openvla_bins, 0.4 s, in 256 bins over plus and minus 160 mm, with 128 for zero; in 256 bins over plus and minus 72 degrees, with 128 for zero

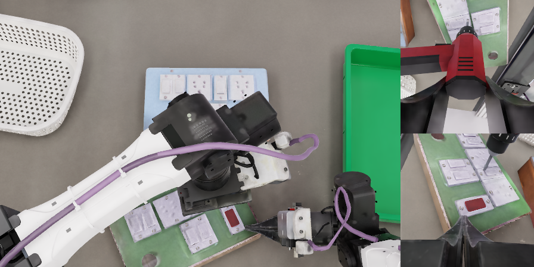R 93 169 908, -98 4 19, -2 -99 12, 0. L -14 90 782, 8 34 94, 21 92 -34, 44. Camera 962, 2 -39 -92

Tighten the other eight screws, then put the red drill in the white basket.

128 128 128 128 128 128 0 128 128 128 128 128 128 0
